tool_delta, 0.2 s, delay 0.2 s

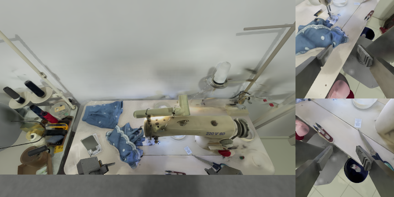R 227 737 110, -35 83 44, 80 2 59, 46. L -183 715 126, 62 71 35, 49 0 -87, 51. Base. Camera 823, -3 80 60, 100 4 0

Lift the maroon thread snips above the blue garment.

R510464534535509453499 L500500500500500500499 B500500500
